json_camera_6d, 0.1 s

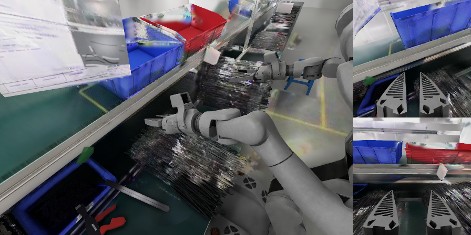R 333 -237 961, -78 -6 62, 55 -54 64, 119. L -95 8 694, -68 -3 73, 71 -25 66, 47. Base. Camera 818, 0 -77 -64
{"right": {"position": [0.333, -0.237, 0.961], "rotation": [-0.298, -0.838, -0.457, 0.548, -0.542, 0.637], "gripper": 0.119}, "left": {"position": [-0.095, 0.008, 0.694], "rotation": [-0.158, -0.969, -0.191, 0.714, -0.246, 0.655], "gripper": 0.047}, "base": [0.000, 0.000, 0.000]}

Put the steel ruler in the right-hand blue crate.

{"right": {"position": [0.333, -0.237, 0.961], "rotation": [-0.297, -0.838, -0.457, 0.548, -0.542, 0.637], "gripper": 0.119}, "left": {"position": [-0.103, 0.065, 0.700], "rotation": [-0.272, -0.946, -0.175, 0.674, -0.317, 0.668], "gripper": 0.048}, "base": [0.000, 0.000, 0.000]}
